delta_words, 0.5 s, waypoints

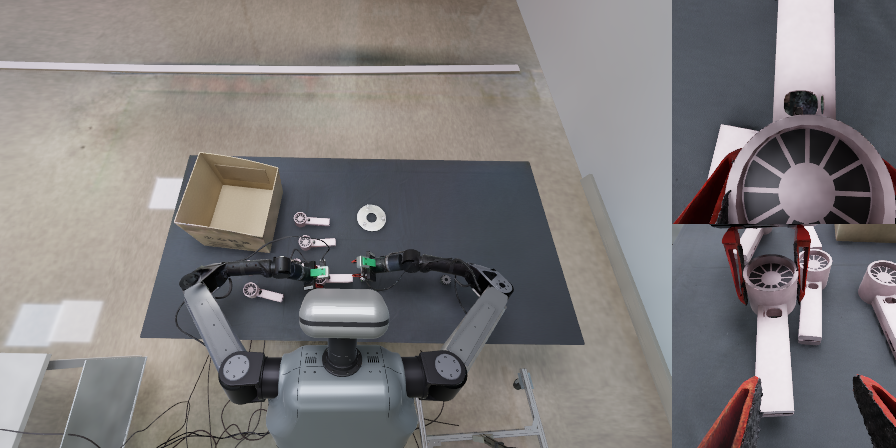R 92 1100 274, -83 55 1, 1 0 100, 49. L -45 1163 250, 56 83 2, 4 -1 -100, 57. Camera 1246, 1 92 39, 100 -2 0

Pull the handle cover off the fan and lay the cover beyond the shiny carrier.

R right 0 tipaway 0 close 1 L right 36 up 6 away 26 tipaway 1 cw 3 tipright 1 close 40
